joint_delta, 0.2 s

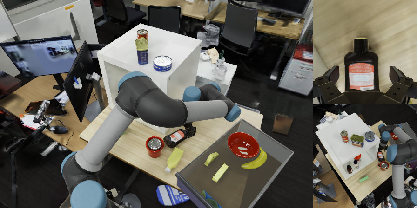R joints -210 -45 71 65 87 -182, 550 -150 61, 1 5 -100, -48 -88 -5, 83. Camera -135 -339 975, 62 32 -71, 46 -89 0

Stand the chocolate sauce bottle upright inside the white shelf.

R511537465552510517501
